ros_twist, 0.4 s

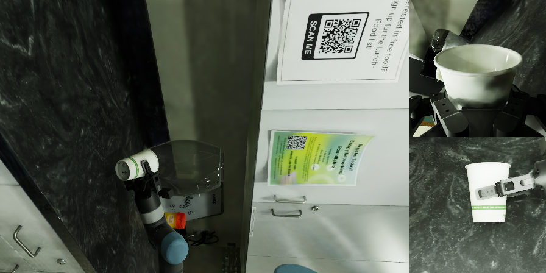R 632 -52 83, 50 84 -21, 26 -38 -88, 72. Camera 185 573 369, 67 -74 -9, 6 -7 100

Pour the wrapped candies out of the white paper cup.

twist: {linear: {x: 0.004, y: -0.002, z: 0.000}, angular: {x: 0.36, y: 0.60, z: -0.16}}
gripper: {position: 0.072}
